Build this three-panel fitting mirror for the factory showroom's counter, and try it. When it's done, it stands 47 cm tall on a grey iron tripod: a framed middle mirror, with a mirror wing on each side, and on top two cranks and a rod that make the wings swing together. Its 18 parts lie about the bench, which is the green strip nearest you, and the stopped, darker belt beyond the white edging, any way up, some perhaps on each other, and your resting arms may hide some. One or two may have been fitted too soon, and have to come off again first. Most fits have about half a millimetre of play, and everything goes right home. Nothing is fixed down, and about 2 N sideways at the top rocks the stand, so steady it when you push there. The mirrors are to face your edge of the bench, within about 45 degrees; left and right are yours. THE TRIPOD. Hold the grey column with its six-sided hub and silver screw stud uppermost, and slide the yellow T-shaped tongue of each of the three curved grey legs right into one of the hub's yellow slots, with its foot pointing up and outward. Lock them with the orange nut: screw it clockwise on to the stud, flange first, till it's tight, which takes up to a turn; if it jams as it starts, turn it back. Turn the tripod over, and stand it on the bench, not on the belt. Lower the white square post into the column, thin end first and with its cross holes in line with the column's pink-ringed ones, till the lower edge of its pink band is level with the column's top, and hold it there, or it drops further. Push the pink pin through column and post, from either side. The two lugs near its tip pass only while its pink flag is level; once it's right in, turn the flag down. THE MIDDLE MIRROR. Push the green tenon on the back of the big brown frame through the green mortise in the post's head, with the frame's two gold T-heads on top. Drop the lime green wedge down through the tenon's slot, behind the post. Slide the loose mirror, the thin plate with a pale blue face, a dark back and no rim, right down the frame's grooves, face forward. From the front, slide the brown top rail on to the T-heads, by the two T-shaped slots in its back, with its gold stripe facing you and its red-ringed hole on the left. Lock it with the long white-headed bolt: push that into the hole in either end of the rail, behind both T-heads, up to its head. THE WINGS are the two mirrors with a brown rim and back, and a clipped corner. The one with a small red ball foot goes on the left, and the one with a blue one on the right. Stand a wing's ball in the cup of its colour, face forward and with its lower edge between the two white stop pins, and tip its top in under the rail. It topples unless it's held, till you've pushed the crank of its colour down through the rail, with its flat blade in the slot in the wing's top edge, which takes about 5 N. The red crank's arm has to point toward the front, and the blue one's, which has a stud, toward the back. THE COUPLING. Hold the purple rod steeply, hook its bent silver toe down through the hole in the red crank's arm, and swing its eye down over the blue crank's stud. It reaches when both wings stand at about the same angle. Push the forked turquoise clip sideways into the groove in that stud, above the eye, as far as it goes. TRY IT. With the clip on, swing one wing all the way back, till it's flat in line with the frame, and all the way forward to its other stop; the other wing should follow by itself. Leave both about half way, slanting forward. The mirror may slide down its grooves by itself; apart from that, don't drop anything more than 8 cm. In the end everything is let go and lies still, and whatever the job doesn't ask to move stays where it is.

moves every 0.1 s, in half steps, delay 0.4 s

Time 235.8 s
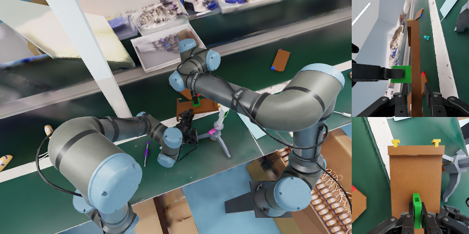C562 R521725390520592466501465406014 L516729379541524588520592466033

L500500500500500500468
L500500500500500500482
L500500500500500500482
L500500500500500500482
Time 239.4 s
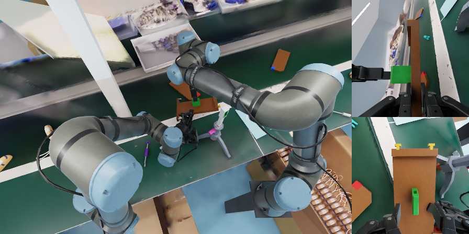C562 R519717392519592466501465406071 L516729379541524588520592466018

hold
R517504510503498500500
R561512532510494497500
R628522563521488495500
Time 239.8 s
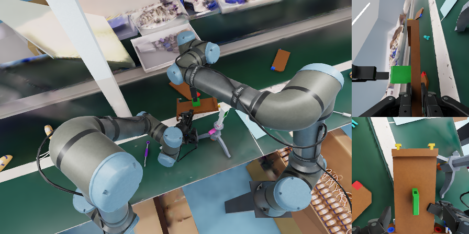C562 R519717392519592466501465406088 L516729379541524588520592466018

R693526585530482490500
R750528592535478484500
R792522582538476477500
R699510548525484484500
R713502531524484478500
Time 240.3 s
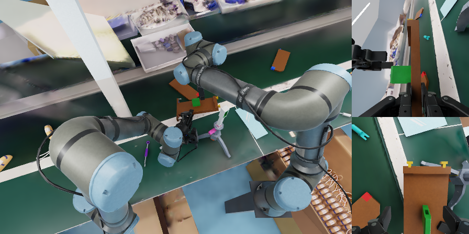C562 R538721401524594477506475403088 L516729379541524588520592466018

R735496514523484471500
R715496507520488473500
R698488487517490473500
R698482470515492469500
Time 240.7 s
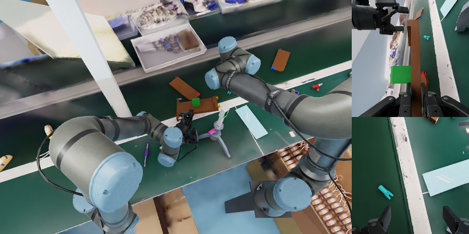C562 R577724412536593497516491402088 L516729379541524588520592466018

R749476447516490461500
R687474448511494467500
R617482460507498480500
R550490481503500490500
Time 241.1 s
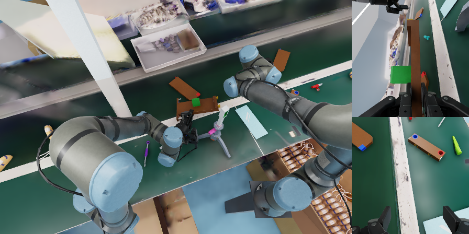C562 R620723411553584512523499403088 L516729379541524588520592466018

R514496495
hold
hold
hold
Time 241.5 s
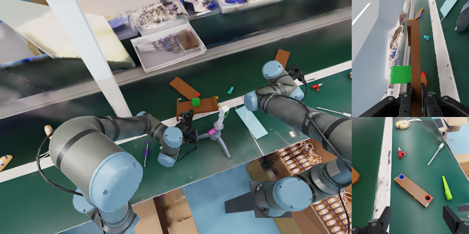C562 R645720403565574517525501403088 L516729379541524588520592466018

R504510495500500497500
R513538481501500492500
R528574460504498482500
R542598435507496475500
R554600414508496470500
R561584401508496470500
R560560399507494472500
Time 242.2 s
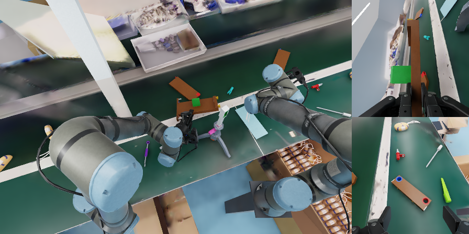C562 R648726400568571518525500403088 L516729379541524588520592466018

R552536412506494478500
R534518441505496486500
R516506474502498493500
R502500493
